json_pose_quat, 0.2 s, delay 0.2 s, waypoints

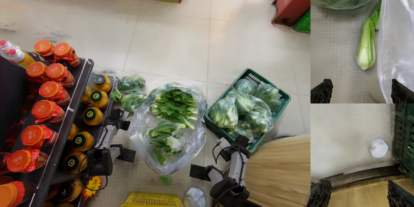R 159 -411 166, 3 -20 -98, 73 -67 16, 61. L 213 329 134, 30 -7 -95, -16 -99 2, 65. Camera 19 46 1213, 34 8 -94, 22 -98 -1
{"right": {"position": [0.159, -0.411, 0.166], "rotation": [0.097, 0.913, 0.396, -0.028], "gripper": 0.061}, "left": {"position": [0.213, 0.329, 0.134], "rotation": [0.023, 0.985, -0.080, 0.154], "gripper": 0.065}}

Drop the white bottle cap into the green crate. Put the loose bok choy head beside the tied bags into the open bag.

{"right": {"position": [0.171, -0.458, 0.105], "rotation": [0.154, 0.871, 0.464, -0.040], "gripper": 0.060}, "left": {"position": [0.226, 0.329, 0.108], "rotation": [0.021, 0.976, -0.107, 0.186], "gripper": 0.064}}
